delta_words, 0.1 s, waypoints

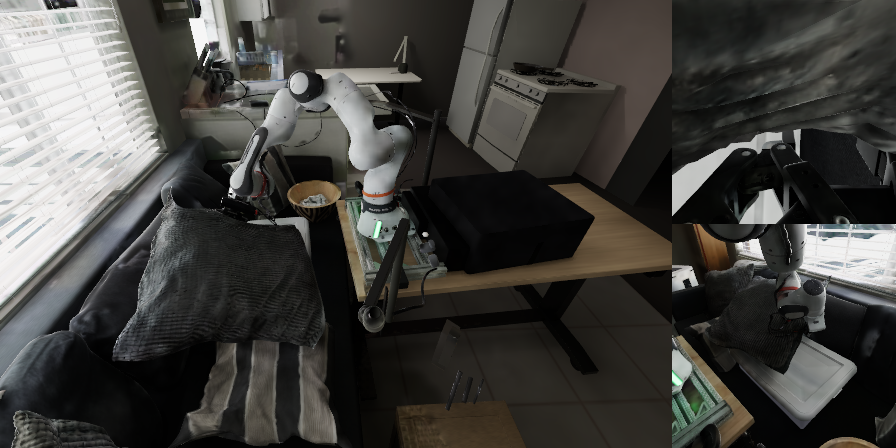R -473 817 1052, -42 85 -31, -87 -47 -11, 51. Camera 1078, 0 59 81, 100 0 0

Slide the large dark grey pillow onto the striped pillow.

R right 26 down 1 near 45 tipaway 0 open 1
